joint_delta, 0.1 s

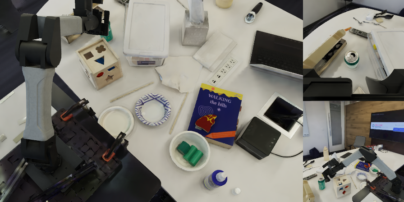R joints 33 141 99 1 1 1, 508 321 137, 64 39 -66, 52 -86 0, 74. Camera 86 -343 932, 34 29 -89, 65 -76 0

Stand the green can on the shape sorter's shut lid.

R501582590524491489499
